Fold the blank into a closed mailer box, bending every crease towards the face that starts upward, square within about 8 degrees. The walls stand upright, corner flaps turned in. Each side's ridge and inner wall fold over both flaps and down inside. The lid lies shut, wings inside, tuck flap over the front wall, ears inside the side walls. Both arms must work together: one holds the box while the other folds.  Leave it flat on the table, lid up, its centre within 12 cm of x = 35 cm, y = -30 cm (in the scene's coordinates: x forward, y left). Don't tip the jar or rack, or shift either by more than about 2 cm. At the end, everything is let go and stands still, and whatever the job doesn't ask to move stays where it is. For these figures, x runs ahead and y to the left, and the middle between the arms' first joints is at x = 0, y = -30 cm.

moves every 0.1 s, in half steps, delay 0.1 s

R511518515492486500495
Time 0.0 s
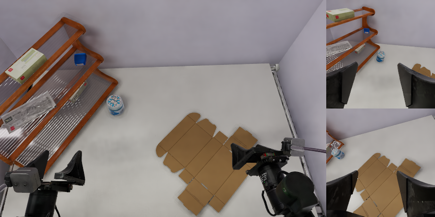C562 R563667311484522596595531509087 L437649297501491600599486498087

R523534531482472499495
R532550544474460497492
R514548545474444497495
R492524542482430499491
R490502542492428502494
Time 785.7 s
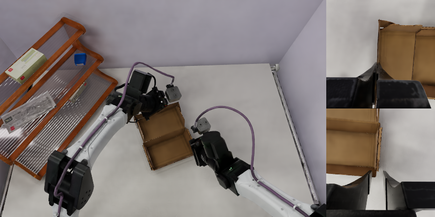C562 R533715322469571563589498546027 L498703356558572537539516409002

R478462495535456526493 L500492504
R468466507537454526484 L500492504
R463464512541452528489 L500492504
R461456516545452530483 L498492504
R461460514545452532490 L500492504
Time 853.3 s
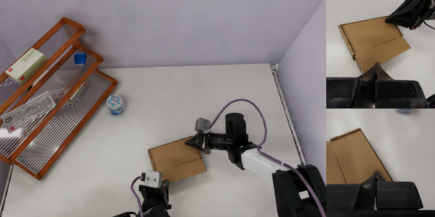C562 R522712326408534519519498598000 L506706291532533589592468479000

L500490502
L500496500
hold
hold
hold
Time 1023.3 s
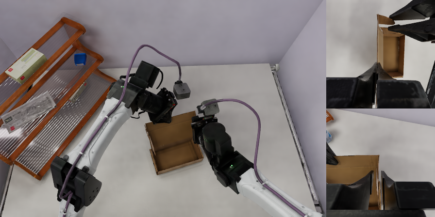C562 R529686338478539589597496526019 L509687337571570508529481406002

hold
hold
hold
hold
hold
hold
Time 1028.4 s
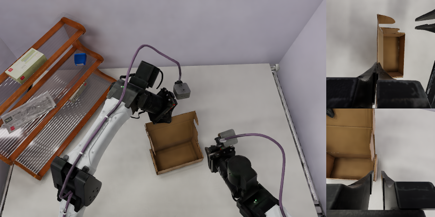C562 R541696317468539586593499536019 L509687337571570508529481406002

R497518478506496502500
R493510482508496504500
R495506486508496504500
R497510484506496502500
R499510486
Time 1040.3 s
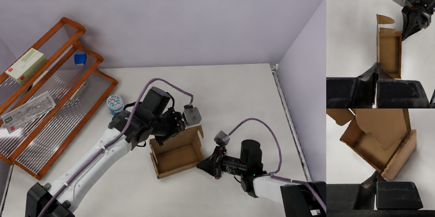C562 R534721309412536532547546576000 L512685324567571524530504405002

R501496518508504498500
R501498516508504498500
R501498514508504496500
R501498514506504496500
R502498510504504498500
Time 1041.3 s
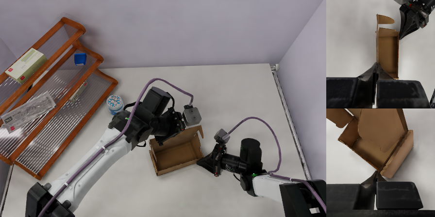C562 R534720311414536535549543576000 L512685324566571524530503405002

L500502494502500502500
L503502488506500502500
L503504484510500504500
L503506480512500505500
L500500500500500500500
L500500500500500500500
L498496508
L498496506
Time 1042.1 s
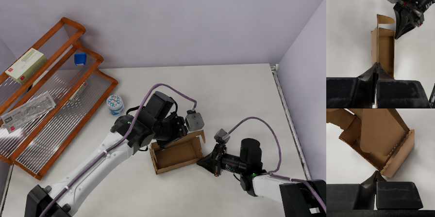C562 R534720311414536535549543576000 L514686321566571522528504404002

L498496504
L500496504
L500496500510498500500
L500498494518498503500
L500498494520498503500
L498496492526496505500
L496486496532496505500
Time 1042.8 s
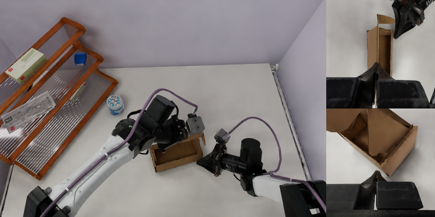C562 R534720312414536535549543576000 L514689319566572523528506404002

L494478504532494503500
L496470506532496501500
L498470508530494501500
L500470506528496499500
L500472502528496499500
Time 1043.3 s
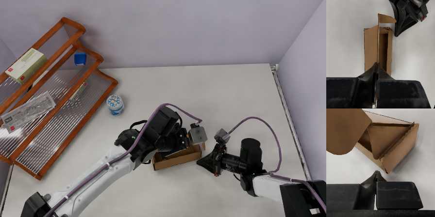C562 R534720312414536535549543576000 L514691316562573529527515405002

L500472500530496499500
L500470502528496499500
L500470504530496499500
L500470504530496499500
L498468508528496497500
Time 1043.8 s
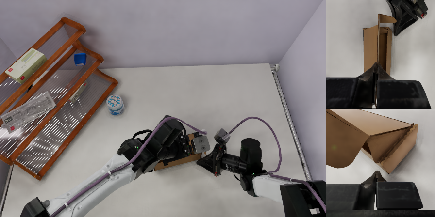C562 R534720312414536535549543576000 L515693314560572534526522406002

L500466506528496497500
L502466506530496497500
L502464506526496495500
L502466504528496495500
L502464504530496495500
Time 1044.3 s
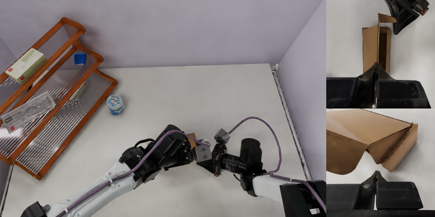C562 R534720311414536535549543576000 L515695312558572539524530408002

L502462506528496495500
L504462504528496495500
L504464506528496495500
L502464506526496493500
L502466504528496495500
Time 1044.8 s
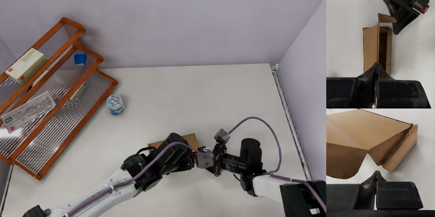C562 R534720311414536535549543576000 L516696310557570544524537410002

L502466504528498495500
L502466504526498495500
L502466502526498495500
L504468502528496495500
L502468502524496493500
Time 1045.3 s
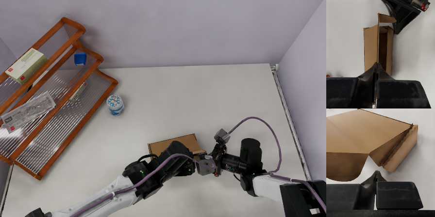C562 R534720311413536535549543576000 L516697309555568549522544413002

L502466504520498493500
L500460510516496491500
L499456512516496491500
L500456510516496491500
L500456510514496491500
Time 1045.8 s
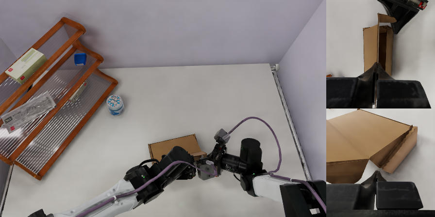C562 R534720311413536535549543576000 L517698308555566551521548415002

L502460508514498491500
L504472506510498492500
L504488504504500496500
hold
L500508500
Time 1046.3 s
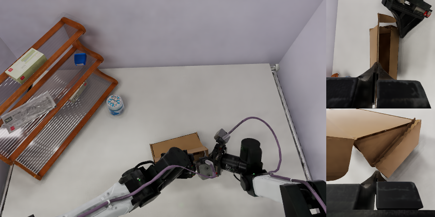C562 R534720311413536535549543576000 L517692309557560556524553419002

L500508500
L500508500
L500508500
L500506500
L500506500
L500506500
L500506500
L500506500
L500506500
L500506500
L500506500
L500506498
L500504498
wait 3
R510502498
R522500497
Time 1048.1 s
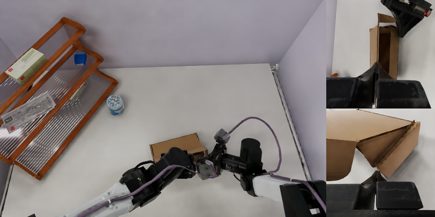C562 R534720311413536535549543576000 L517693309557560556524553419002

R530500495
R536500494
R533500489504496498500
R531500487504494498500
R532498493504492498500
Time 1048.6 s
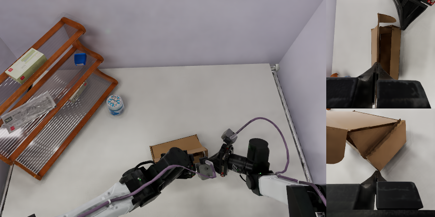C562 R540720312414536537551544574000 L517693309557561556524553418002

R534496498502492500500
R534492506502492500500
R533486514504492500500
R534486512504492500500
R534488510504492500500
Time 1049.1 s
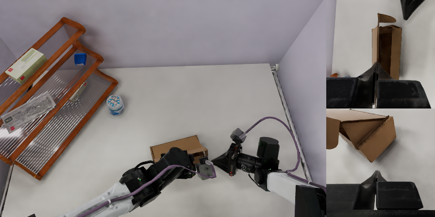C562 R548719313415537537551544574000 L517693309557561556524553418002

R529472515508486498500
R523456523512482495500
R519440531518478493500
R517436529518476491500
R497440520516476493500
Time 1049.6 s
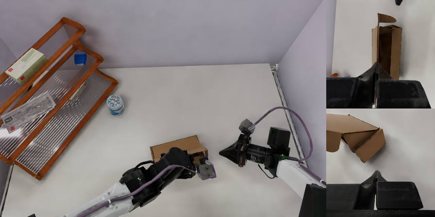C562 R555712320415537536549535580000 L517693309557561556524553418002

R477442517514476493500
R461448514512476495500
R451444518514476495500
R463458516510482494500
R480476509506488496500
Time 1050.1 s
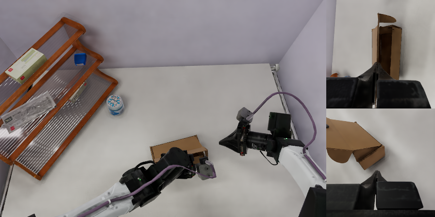C562 R551701325412538530540524588000 L517693309557561556524553418002

R492494500502494498500
R496500498
R496498500
R496500500
R496498502
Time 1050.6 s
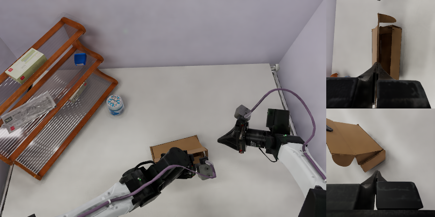C562 R550700325412538528538522590000 L517693309557561556524553418002

R496498504
R496498504
hold
R498504500
R500504500
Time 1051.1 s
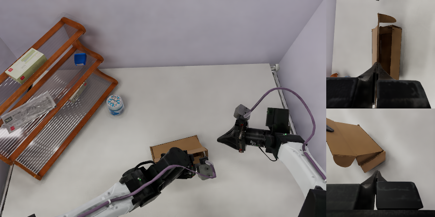C562 R550699326412538527537521591000 L517693309557561556524553418002

R500504500
hold
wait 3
L502502498506500500500
L504508494512500503500
L502510492514498505500
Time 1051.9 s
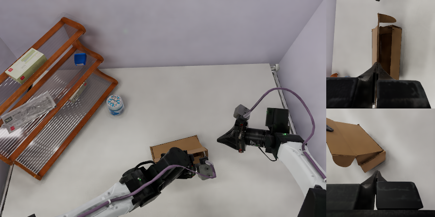C562 R550699326412538527537521590000 L517693309557560556524553418002

L501518488518498507500
L492526490518496509500
L486528493518494509500
L484526495518494509500
L484526495520494509500
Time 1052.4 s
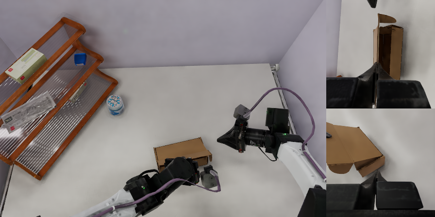C562 R550699326412538527537521590000 L520693307558557559521559422002

L484522497516494509500
L484522497516494509500
L484522499518492509500
L482524499516494507500
L484528495516494509500
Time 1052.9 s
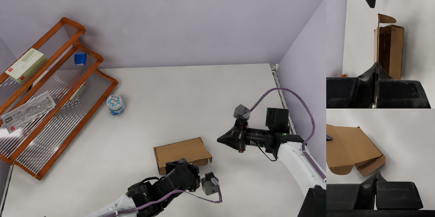C562 R550699326412538527537521590000 L520695305557552564520567428002

L484528495518494509500
L484526497514492509500
L484530495516494509500
L484530499516494509500
L482530499514494509500
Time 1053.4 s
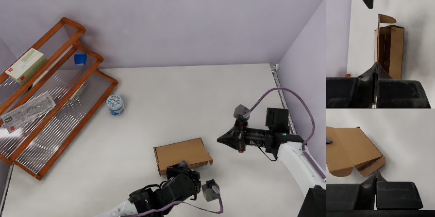C562 R550699326412538527537521590000 L521697304556548568519572433002

L484532497516494511500
L484532497518492511500
L482532497516492511500
L482534495516492511500
L480530497518492509500
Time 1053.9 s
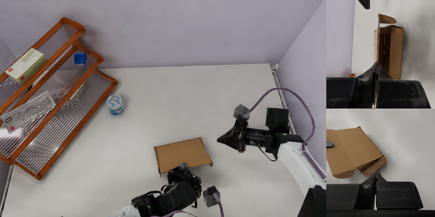C562 R550699326412538527537521590000 L522699303555544571516578439002

L478528497516492509500
L478524499512494509500
L478518503508492506500
L480514503506492504500
L478518501504492504500
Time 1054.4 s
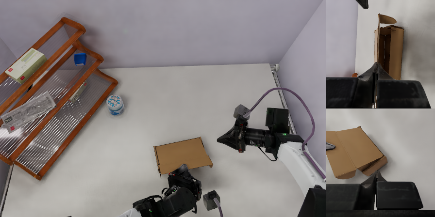C562 R550699326412538527537521590000 L522701302554540574515582444002

L478520501502494506500
L480520499502494506500
L488514499500496506500
L494508500
L496504500
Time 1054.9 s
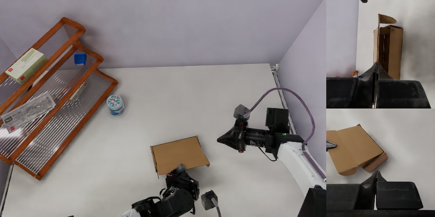C562 R550699326412538527537521590000 L520702303552540576515583446002

L496504498
L498504498
L498504498
L498504498
L498504498
L498504498
L498504498
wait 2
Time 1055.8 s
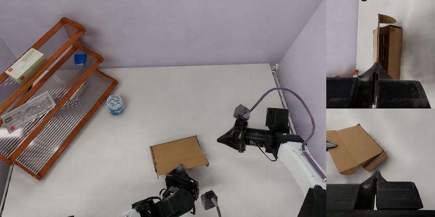C562 R550699326412538527537521590000 L519703303551540576515583446002

hold
hold
hold
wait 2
L502504498506500500500
L502508498510502500500
